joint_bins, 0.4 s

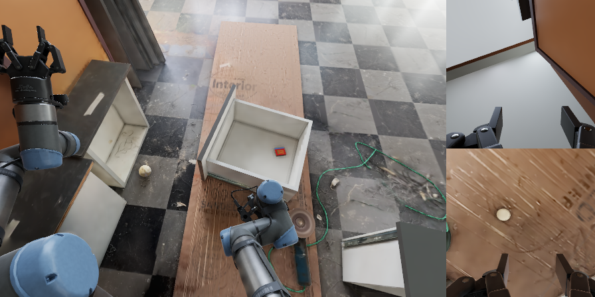R joints -68 -109 -123 -39 90 -109, 497 -193 125, 0 0 -100, 76 65 0, 50. L joints -58 -113 -87 55 74 -181, 695 437 779, 82 18 55, -31 94 16, 61. Camera 256 -72 1091, 49 5 -87, 11 -99 0

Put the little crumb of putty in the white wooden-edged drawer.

135 117 100 167 128 135 146 128 128 128 128 128 128 175
